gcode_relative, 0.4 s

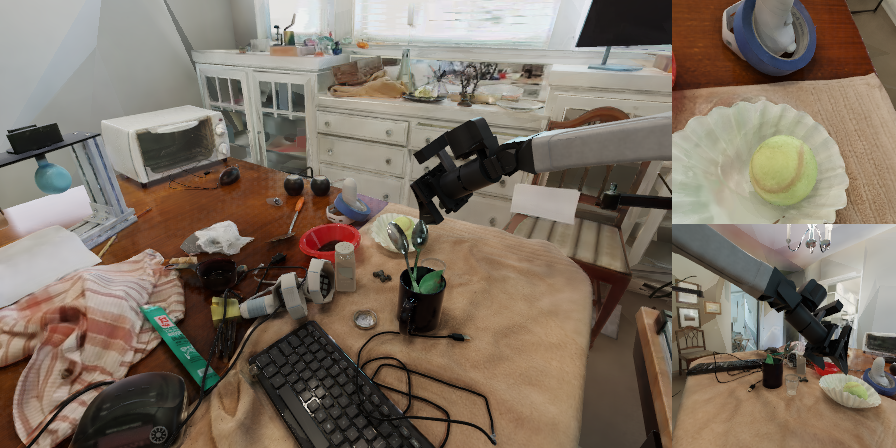R 554 -188 123, 69 -34 -64, -26 -94 22, 73. Camera 373 522 509, 46 -73 -51, -85 -53 0

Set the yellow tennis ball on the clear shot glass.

G91 G1 X42.4 Y-10.4 Z-19.8 A-4.6 B-0.1 C-2.5 S73.7
